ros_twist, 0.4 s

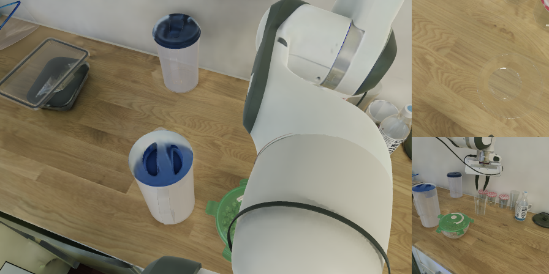R 616 -32 215, -1 8 -100, 49 -87 -8, 34. Camera 144 13 806, 51 19 -84, 35 -94 0

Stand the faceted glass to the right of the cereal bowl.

twist: {linear: {x: 0.086, y: -0.057, z: -0.068}, angular: {x: -0.01, y: 0.06, z: 0.02}}
gripper: {position: 0.034}
